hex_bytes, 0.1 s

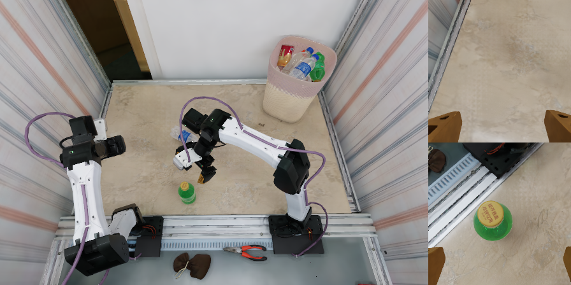R -90 763 319, -46 79 -40, -70 -4 71, 92. L -379 725 394, -17 83 53, 95 0 30, 63. Camera 962, -1 87 49, 100 1 0

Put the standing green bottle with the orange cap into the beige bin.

8018097FB8008008000008008008008008008004F0
